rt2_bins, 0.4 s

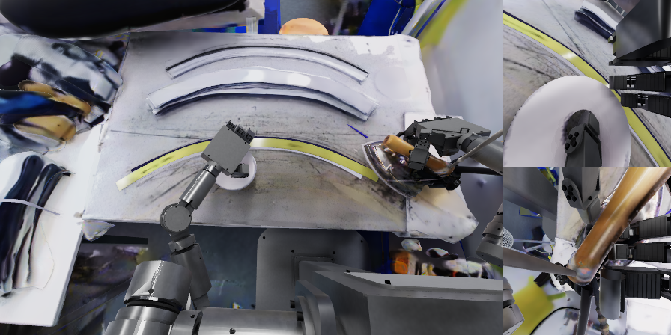R 370 -180 133, -50 6 -86, -74 48 46, 27, tips -59 -69 134, -62 -99 124, -36 -112 120, -6 -89 61. L 406 342 68, 5 15 -99, 100 -7 4, 41, tips -57 81 129, -68 143 127, -31 134 120, -11 105 32. Camera 124 260 747, 33 3 -94, 4 -100 -2

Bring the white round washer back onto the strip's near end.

0 117 89 129 127 125 131 255 128 127 127 128 128 128 128 127 129 128 128 128 116 58 121 127 128 99 180 128 128 128 128 128 128 128 128 128 128 128 128
